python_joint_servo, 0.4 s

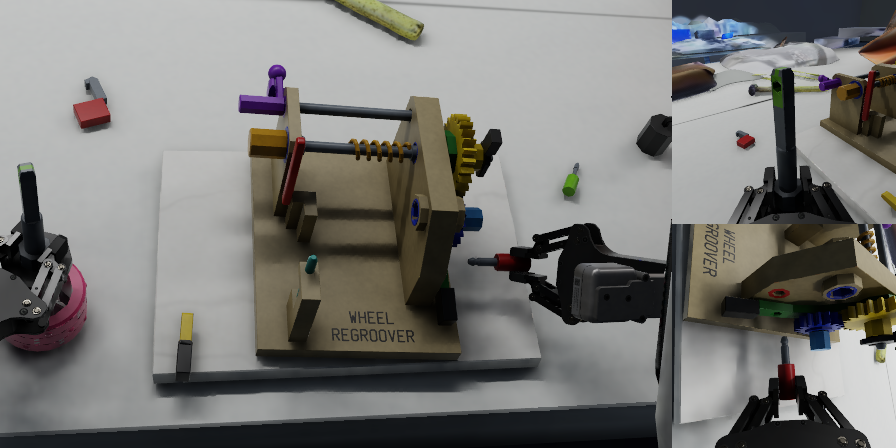R joints 79 70 -121 -108 15 -2 -1, 423 -162 63, 53 61 -59, 75 -3 66, 15. L joints -51 76 112 -98 -63 -54 5, 425 265 101, 85 -53 -3, -53 -85 0, 24. Camera 2 203 750, 55 -23 -81, -12 -97 19
right.servo_j([1.376, 1.218, -2.109, -1.883, 0.260, -0.031, -0.012])
right.gripper.move(0.015)
left.servo_j([-0.887, 1.331, 1.946, -1.711, -1.102, -0.942, 0.093])
left.gripper.move(0.024)

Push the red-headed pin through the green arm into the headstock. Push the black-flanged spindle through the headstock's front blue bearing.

right.servo_j([1.322, 1.186, -2.116, -1.902, 0.210, -0.002, -0.137])
right.gripper.move(0.000)
left.servo_j([-0.889, 1.332, 1.938, -1.715, -1.100, -0.949, 0.095])
left.gripper.move(0.000)
